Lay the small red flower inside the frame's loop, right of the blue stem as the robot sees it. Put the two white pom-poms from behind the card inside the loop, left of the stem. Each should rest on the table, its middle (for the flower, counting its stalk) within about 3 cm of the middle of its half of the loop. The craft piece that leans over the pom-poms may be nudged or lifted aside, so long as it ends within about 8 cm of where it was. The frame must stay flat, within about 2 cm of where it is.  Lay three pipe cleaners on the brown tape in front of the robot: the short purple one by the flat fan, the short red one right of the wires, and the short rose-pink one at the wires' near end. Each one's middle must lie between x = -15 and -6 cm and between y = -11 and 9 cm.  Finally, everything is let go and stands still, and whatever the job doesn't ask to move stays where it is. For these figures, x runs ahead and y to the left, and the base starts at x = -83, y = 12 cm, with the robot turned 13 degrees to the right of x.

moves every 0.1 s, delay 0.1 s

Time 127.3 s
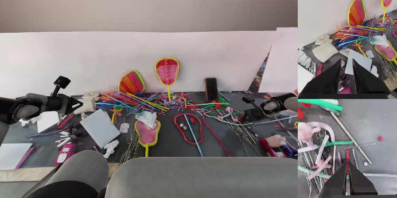C545 R642650351494595531598500520003e610548279 L415602340531569565591498458030e415578226

R502493503512494502500
R503491500507495501500
R499482501503494500500
R495474501501493500500
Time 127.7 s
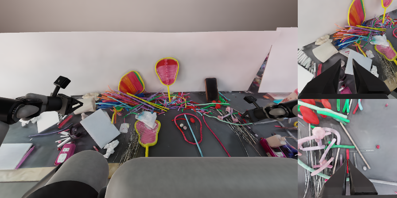C545 R641648353488589543596499529003e613545274 L415602340531569565591498458030e415578226

R491459495499489498500
R489445491499486497500
R485454486499486496500
R484470482500488496500
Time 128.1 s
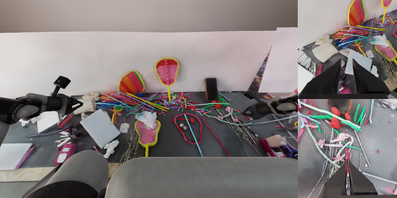C545 R634634350481590539589499545003e615535268 L415602340531569565591498458030e415578226

R479484479499489497500
R476491478498489498500
R477490481500490497500
R476490482501490497500
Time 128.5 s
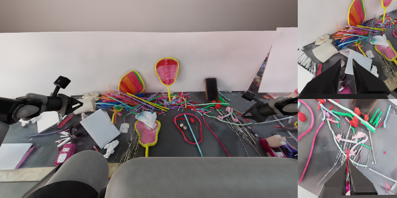C545 R623630341478592533581498559003e615526261 L415602340531569565591498458030e415578226

R484494486500493498500
R485494487500493498500
R480495484500492497500
R472496479500490498500
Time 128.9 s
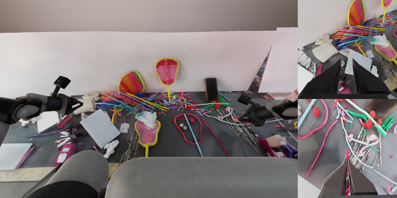C545 R615629334476593529573497568003e615522256 L415602340531569565591498458030e415578226

R483496486500494498500
R486495487500494498500
R481495484500492497500
R473496478499490498500
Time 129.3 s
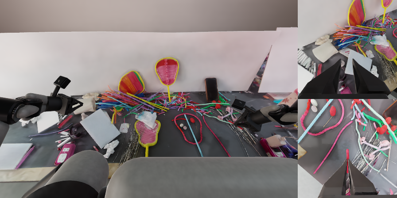C545 R605629327475593525565497576003e615519253 L415602340531569565591498458030e415578226

R483497486500493498500
R486495488501494498500
R480496484500492497500
R472497477499490498500
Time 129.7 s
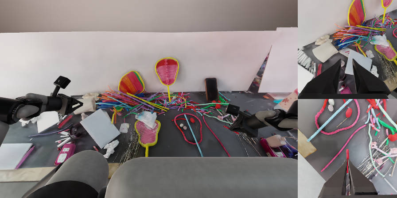C545 R596629319474594521555497583003e614517249 L415602340531569565591498458030e415578226

R483497487500494498500
R486496488500494498500
R481497484500492497500
R471497478499490498500
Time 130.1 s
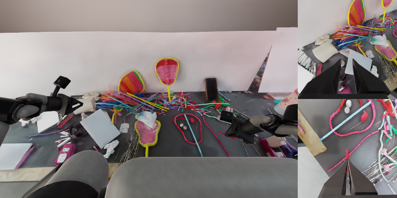C545 R587629312474595516545498589003e614516247 L415602340531569565591498458030e415578226

R482497487500494498500
R485497489501494498500
R480499484500492497500
R470500477499490498500
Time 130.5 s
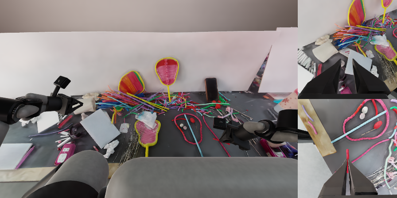C545 R577629304474596512535498594003e613516245 L415602340531569565591498458030e415578226

R481498488500493499500
R483504491501492499500
R479510487500490498500
R471514480499489498500
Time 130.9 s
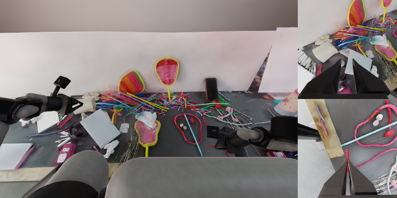C545 R570630298475597508524498597003e613517246 L415602340531569565591498458030e415578226

R473521483499493499500
R481525488
R485524489
R493517492
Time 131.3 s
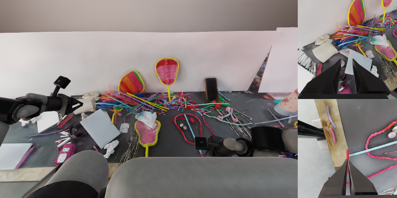C545 R560638292476597506516498599003e614523254 L415602340531569565591498458030e415578226

R496514495
R498514498
R499514498
R498511499
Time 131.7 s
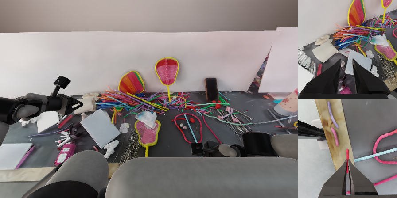C545 R558644289476597504516500599003e614529259 L415602340531569565591498458030e415578226

R499509501
R500508501
R500508501
R499508501
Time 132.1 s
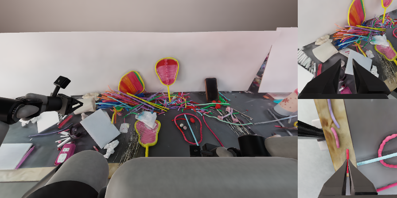C545 R557648288475597504516500599003e614532261 L415602340531569565591498458030e415578226

R500507502
R500504501501501500514
R502502503501501500514
R502500503500500500510
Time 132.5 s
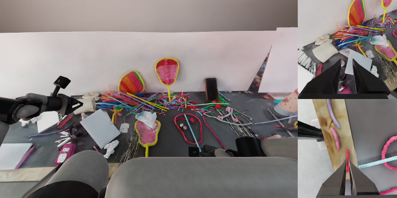C545 R556650288476597505516499599015e614534262 L415602340531569565591498458030e415578226

R503500503
R502500503
R502500503
R501500502
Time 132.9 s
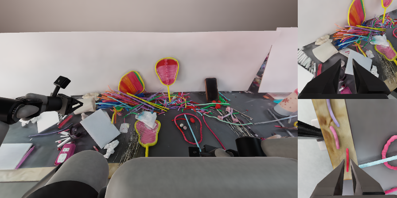C545 R557650288476597504517500599016e614534262 L415602340531569565591498458030e415578226

hold
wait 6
R503488500
R507476500
R518465504
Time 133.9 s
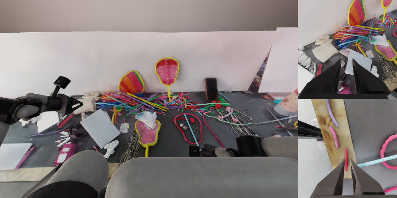C545 R557648288476597504516500599016e614532260 L415602340531569565591498458030e415578226

R529463507
R540463514
R543464516
R541467515
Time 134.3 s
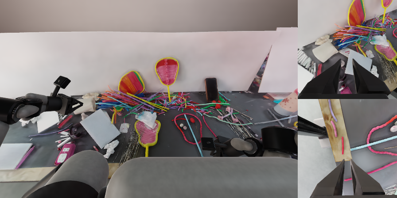C545 R567634291474597503515501599016e613518247 L415602340531569565591498458030e415578226

R541470515502502498500
R525483508
R511494502
R501499498
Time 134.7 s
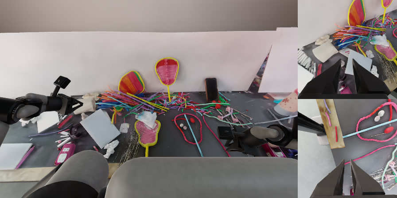C545 R579625296476597505517499599016e611512237 L415602340531569565591498458030e415578226

R500500498
hold
hold
hold
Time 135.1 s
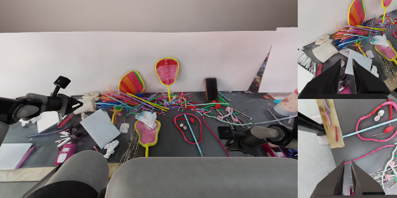C545 R579625297476597505517499599016e611512237 L415602340531569565591498458030e415578226

hold
hold
hold
hold
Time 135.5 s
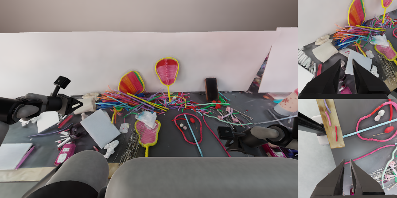C545 R579625296476597505517499599016e611512237 L415602340531569565591498458030e415578226

hold
hold
hold
hold
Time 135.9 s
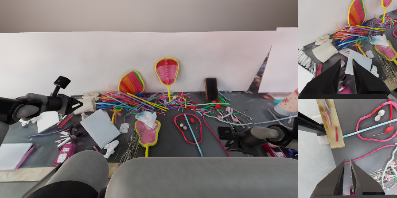C545 R579625296476597505517499599016e611512237 L415602340531569565591498458030e415578226

done
